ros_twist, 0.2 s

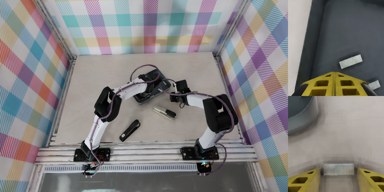R 371 -211 13, 53 8 -84, 15 -99 0, 43. L 369 34 50, 34 26 -90, 67 -74 4, 0. Camera -164 2 951, 50 0 -87, -1 -100 -1

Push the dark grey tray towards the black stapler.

right_twist: {linear: {x: -0.001, y: -0.001, z: 0.002}, angular: {x: 0.00, y: 0.00, z: 0.00}}
right_gripper: {position: 0.043}
left_twist: {linear: {x: -0.007, y: -0.002, z: -0.043}, angular: {x: 0.01, y: 0.01, z: -0.01}}
left_gripper: {position: 0.000}
